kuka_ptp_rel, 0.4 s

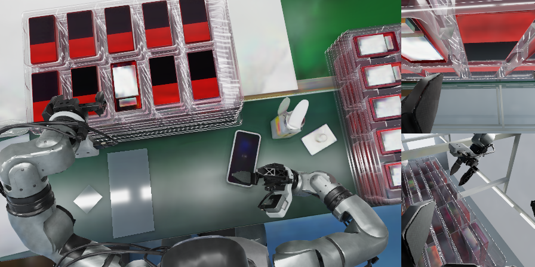R joints -13 -66 40 -3 -60 -47 -72, 178 -102 192, 23 86 46, 2 -48 88, 81. L joints -101 70 -42 26 48 -83 -60, 378 216 288, 72 -2 -69, 2 100 0, 75. Camera 168 6 864, 17 -3 -99, -15 -99 0

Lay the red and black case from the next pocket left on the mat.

R: GRIP(81.8)
L: PTP_REL {A1 -4.33, A2 -7.78, A3 -0.35, A4 12.39, A5 21.95, A6 -4.89, A7 16.94}
L: GRIP(75.7)
